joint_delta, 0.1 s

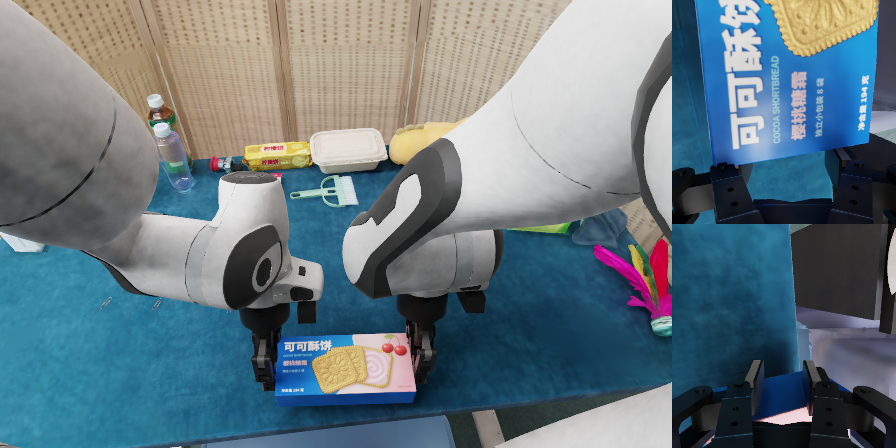R joints 8 -5 8 -165 11 134 53, 226 -163 69, -43 0 -90, -90 2 43, 28. L joints -15 -3 -18 -161 -17 139 28, 232 71 68, -34 1 -94, -94 1 34, 50. Camera -52 -32 728, 67 -1 -74, -3 -100 -1

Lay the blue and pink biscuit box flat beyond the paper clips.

R505515504524504495506499 L506510502518507495503499
